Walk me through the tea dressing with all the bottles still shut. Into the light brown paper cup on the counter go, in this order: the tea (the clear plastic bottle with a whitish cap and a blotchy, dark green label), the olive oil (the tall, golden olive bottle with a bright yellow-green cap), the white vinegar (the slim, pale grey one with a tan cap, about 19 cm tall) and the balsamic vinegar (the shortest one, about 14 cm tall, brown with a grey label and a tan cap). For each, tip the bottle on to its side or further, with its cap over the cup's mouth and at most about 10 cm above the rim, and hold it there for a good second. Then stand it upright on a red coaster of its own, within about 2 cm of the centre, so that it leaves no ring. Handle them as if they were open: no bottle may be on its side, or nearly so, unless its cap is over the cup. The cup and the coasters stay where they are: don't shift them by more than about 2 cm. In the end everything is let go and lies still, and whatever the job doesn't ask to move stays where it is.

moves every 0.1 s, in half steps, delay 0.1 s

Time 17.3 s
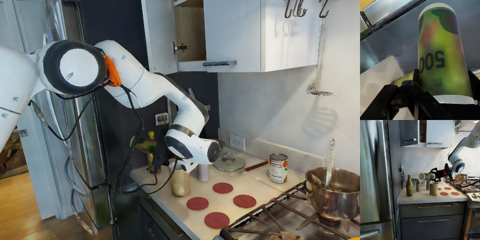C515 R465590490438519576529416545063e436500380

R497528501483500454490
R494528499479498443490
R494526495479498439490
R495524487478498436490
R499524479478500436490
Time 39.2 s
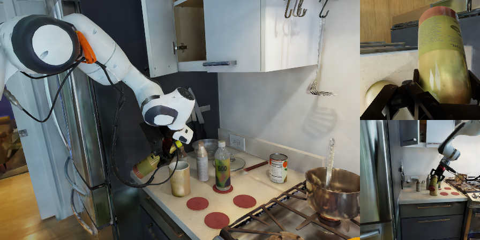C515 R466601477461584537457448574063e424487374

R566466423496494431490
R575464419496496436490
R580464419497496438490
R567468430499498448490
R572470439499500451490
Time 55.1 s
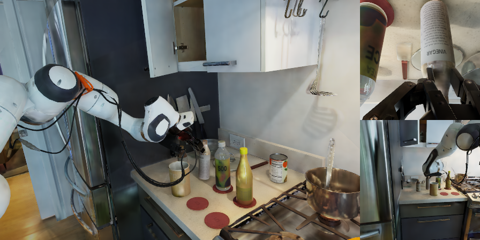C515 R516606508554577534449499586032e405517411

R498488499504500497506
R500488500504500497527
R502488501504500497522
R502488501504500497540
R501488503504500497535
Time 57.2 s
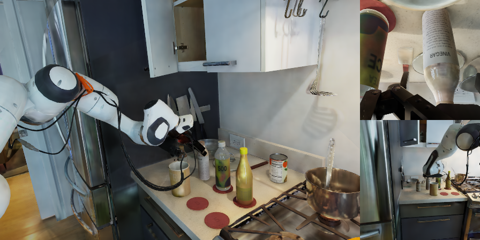C515 R515610506554577533449499586089e405518412

R530550530
R524532529
R518518527
R515510525
R514510522503500499460
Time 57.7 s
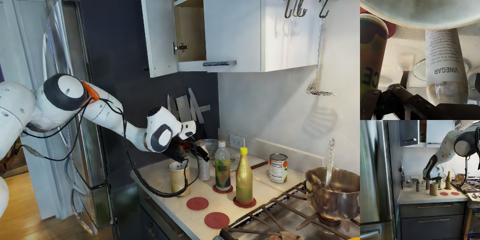C515 R518616507554577533448500585089e408524413

R513510520503500499460
R508508515503500499460
R503504512502500501460
R500498509502502501460
R498496504502502501460
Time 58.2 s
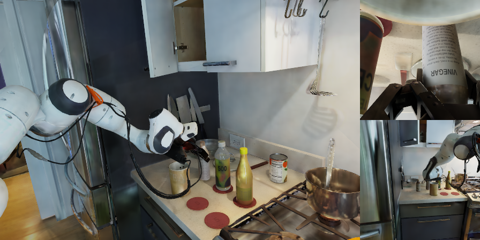C515 R520618509555576534447500585054e410527414

R498494499499502502460
R496496498499502502460
R497472496499500502460
R497450496
R497418496
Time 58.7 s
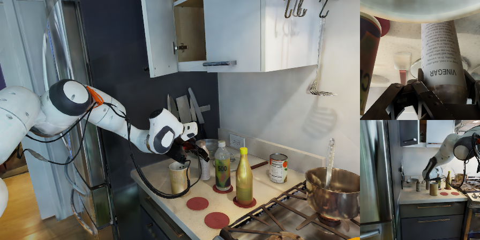C515 R520618510555576534448499585053e410527414

R495388496
R492400494
R488424492
R486456487
R489476481
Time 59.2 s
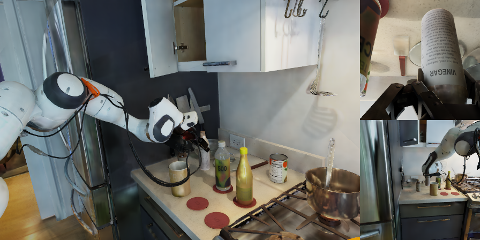C515 R521606512555576535448498586053e409523413

R490486480
R490484480
R491484482
R492484485
R495488488
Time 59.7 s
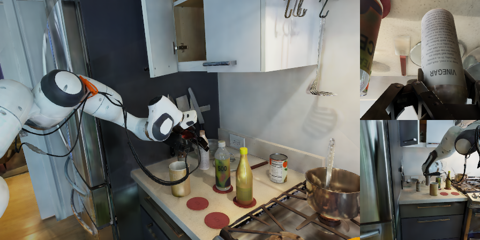C515 R520605511555576534448498586053e408521412

R497494492
R500500496
hold
R501504503
R502504505
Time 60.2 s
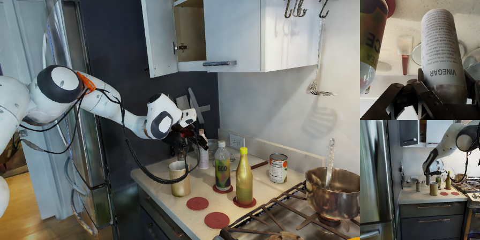C515 R519603509554577534448500585053e407518411

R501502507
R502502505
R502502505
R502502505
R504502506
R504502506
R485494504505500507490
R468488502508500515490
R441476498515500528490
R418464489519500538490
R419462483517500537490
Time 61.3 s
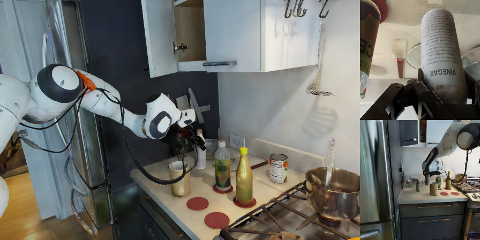C515 R515603511550579537448494585053e407515410

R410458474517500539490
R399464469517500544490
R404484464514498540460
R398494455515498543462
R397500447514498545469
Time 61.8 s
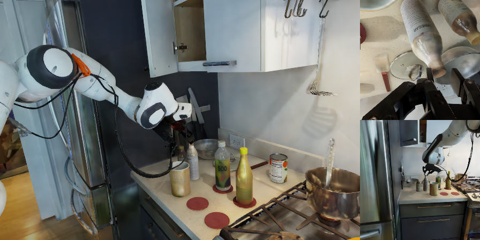C515 R502594511533582547451473583027e408503402

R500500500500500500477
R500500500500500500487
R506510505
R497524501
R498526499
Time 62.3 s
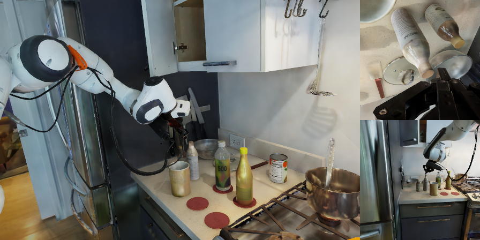C515 R497590510527582550451467580000e409497397

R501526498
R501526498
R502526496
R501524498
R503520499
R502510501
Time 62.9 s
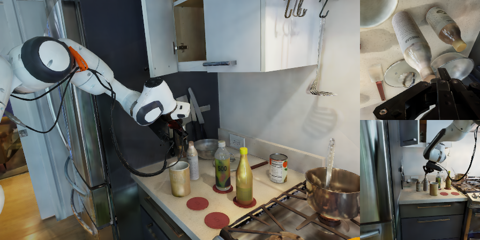C515 R497592509526583549452467581000e409498397

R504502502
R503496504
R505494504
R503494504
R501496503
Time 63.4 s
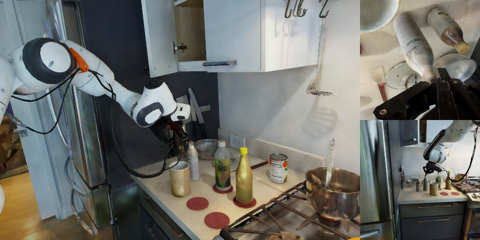C515 R497593509527583549453467582000e409498398

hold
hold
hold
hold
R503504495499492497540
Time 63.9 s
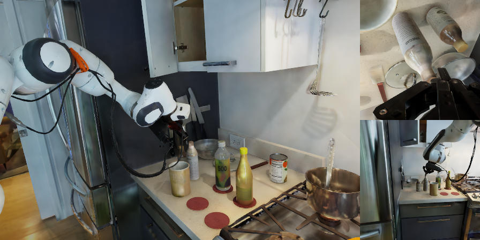C515 R497593510527583549453466582000e409498398

R504506491497484492540
R508512484495472487540
R510518476493460483540
R509522467492454480540
R509520462493450479540
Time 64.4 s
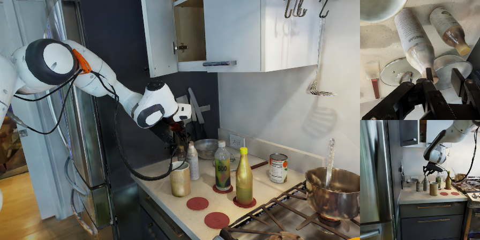C515 R499594509526582551442471576037e412499397

R505518462493450479540
R499514462493448477538
R494510462493448477529
R492508463493448477519
R487500467495460482510
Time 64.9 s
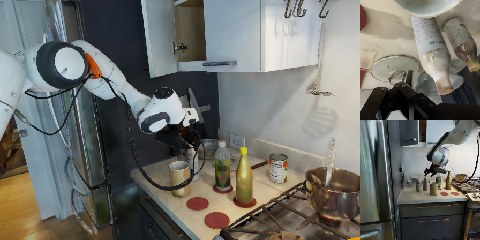C515 R502600505521581555419483557083e420499394

R486496469496464485500
R484496470496466485500
R484496470496466485500
R483494472497472488500
R485492471497472488500
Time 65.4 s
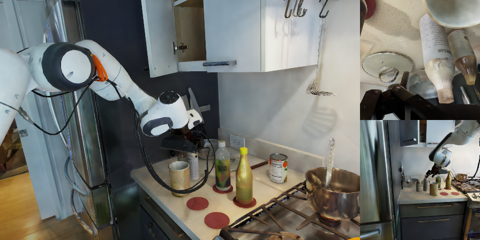C515 R503603502518580557409492540089e424499390

R485492471495470487500
R485492472496474489500
R484490474497480492500
R481488480498486495500
R480486481497490496500
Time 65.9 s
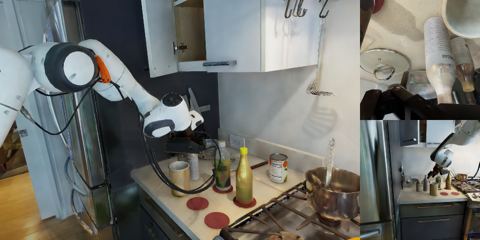C515 R504604500516580558404498529089e427499388

R479486483499492497500
R479486483499492497500
R484486483498494499500
R489488486
R494494490
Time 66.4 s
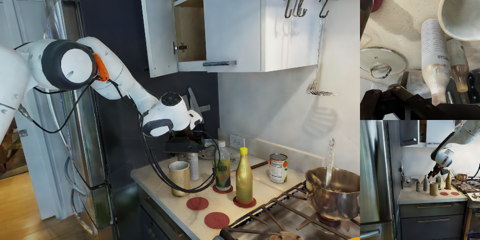C515 R502602499515580558403499526089e426497387

R497500496
hold
R501504503
R503504504
R503504504
R503504504
R502502505
R502502505
R502502505
